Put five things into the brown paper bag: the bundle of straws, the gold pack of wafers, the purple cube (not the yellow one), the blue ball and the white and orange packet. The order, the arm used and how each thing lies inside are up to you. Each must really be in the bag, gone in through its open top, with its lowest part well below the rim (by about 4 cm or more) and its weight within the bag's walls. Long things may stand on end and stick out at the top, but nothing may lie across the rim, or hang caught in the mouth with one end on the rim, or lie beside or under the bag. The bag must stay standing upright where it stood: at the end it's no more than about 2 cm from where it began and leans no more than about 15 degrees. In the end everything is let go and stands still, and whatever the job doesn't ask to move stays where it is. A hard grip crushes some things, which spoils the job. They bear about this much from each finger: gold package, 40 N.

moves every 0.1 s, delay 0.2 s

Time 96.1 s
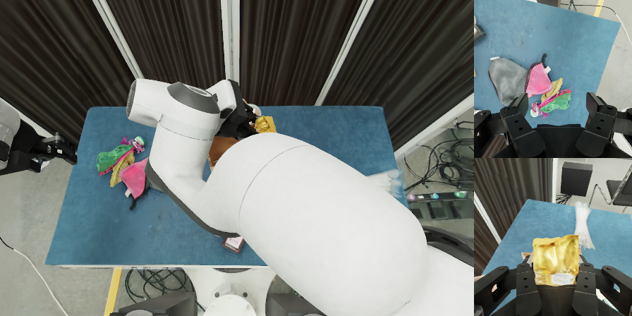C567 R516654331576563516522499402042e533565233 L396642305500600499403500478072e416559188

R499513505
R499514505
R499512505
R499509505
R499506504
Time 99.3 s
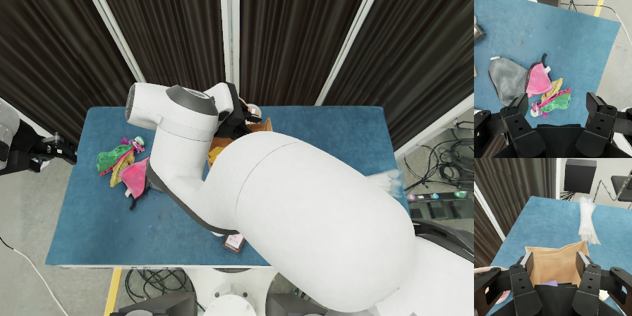C567 R515653333574565518522502402054e534565232 L396642305500600499403500477072e416559188

R550504485494500518500
R550513482494500519500
R547517480494500519500
R541515480495500518500
R539515481495499519500
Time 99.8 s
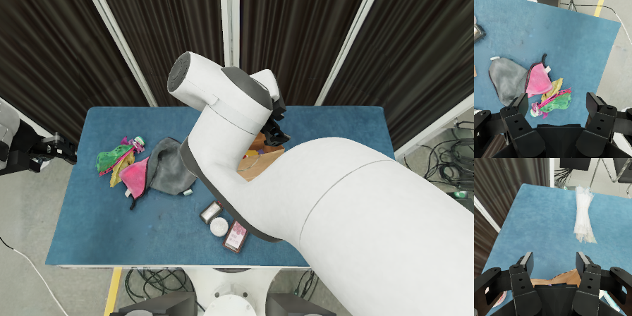C567 R532654332559580512519501402054e542560223 L396642305500600499403500478072e416559188

R538515482496499520500
R534513484497499519500
R536513484497499519500
R536514484497499520500
R531512486497499519500
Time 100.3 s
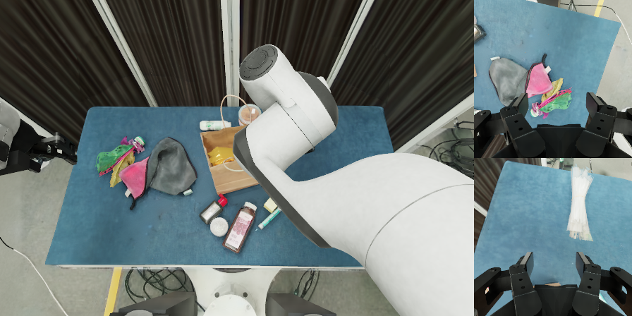C567 R547661328541591506517500401054e547558217 L396642305500600499403500478072e416559188

R532513487497500520500
R533514487498500521500
R528512489499499518500
R531513489499499519500
R531515490499500520500
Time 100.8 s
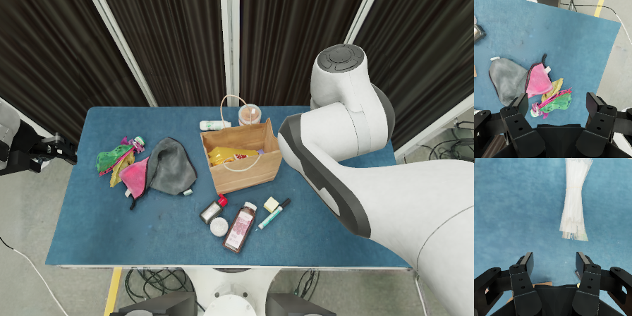C567 R562667325519598501515498401054e551558215 L396642305500600499403500478072e416559188

R526513492499500518500
R530516494499500518500
R532519496499500520500
R528519498499499518500
R533520499499499518500
